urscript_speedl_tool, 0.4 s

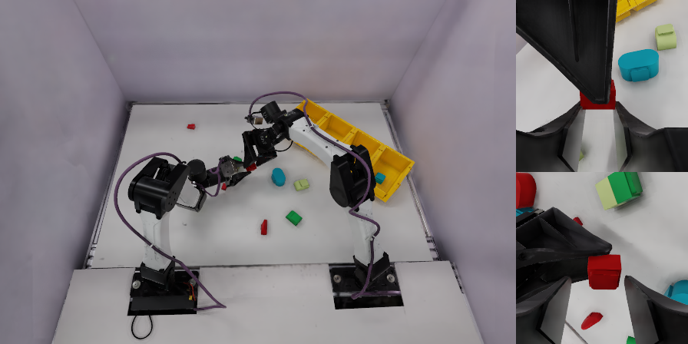R -12 827 534, -62 79 3, 70 53 48, 54. L -31 855 529, 92 3 40, 38 29 -88, 31. Camera 931, 1 86 51, 100 -1 0

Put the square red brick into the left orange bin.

speedl(in_tool([0.000, -0.001, -0.003, -0.01, 0.00, -0.02]), a=5) # right
rq_move(109) # right
speedl(in_tool([0.000, 0.000, 0.000, 0.00, 0.00, 0.00]), a=5) # left
rq_move(255) # left
